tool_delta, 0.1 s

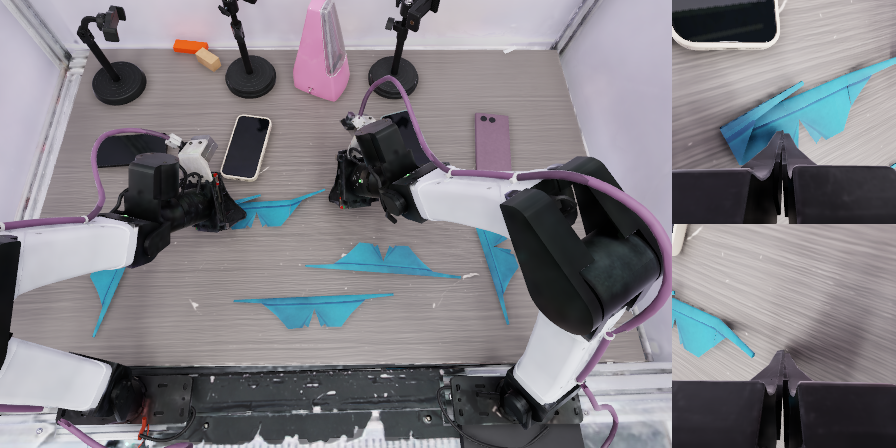R 6 688 345, -54 71 45, 84 43 33, 0. L -174 687 309, 48 66 58, 87 -44 -23, 0. Camera 709, 1 92 38, 100 -1 0

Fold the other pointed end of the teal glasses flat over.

R509495496502504499500 L492497499502497500500
